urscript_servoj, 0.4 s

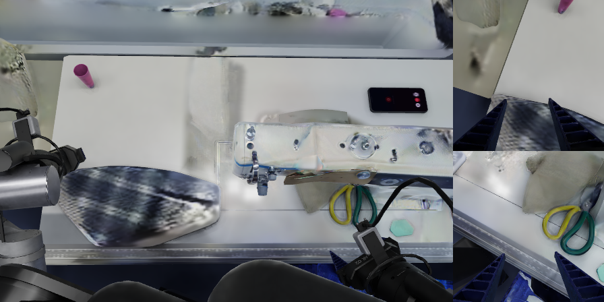R joints -6 -79 40 -129 -47 33 -84, 278 -210 80, 38 45 -81, 77 -64 1, 75. L joints 13 10 35 -128 18 86 74, 243 469 84, 42 28 -86, 64 -76 6, 64. Camera 134 54 927, 29 7 -95, 34 -94 3
servoj([-0.1040, -1.3862, 0.6902, -2.2544, -0.8117, 0.5695, -1.4718]) # right
rq_move(71) # right
servoj([0.2269, 0.1678, 0.6029, -2.2417, 0.3145, 1.5033, 1.2989]) # left
rq_move(98) # left

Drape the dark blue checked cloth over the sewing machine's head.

servoj([-0.2547, -1.2982, 0.8057, -2.3216, -0.8562, 0.7072, -1.6206]) # right
rq_move(73) # right
servoj([0.3106, 0.1849, 0.5508, -2.3465, 0.2815, 1.7379, 1.0416]) # left
rq_move(106) # left
